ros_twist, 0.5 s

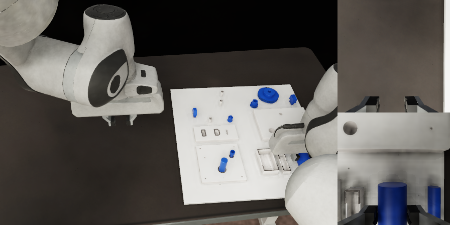R 318 -391 35, 0 0 -100, -5 -100 0, 32. L 408 57 129, 0 0 -100, -6 -100 0, 27. Camera -98 27 708, 66 -11 -74, -14 -99 2

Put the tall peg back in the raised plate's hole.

right_twist: {linear: {x: 0.000, y: -0.001, z: 0.000}, angular: {x: 0.00, y: 0.00, z: 0.00}}
right_gripper: {position: 0.048}
left_twist: {linear: {x: 0.000, y: 0.000, z: 0.000}, angular: {x: 0.00, y: 0.00, z: 0.00}}
left_gripper: {position: 0.028}
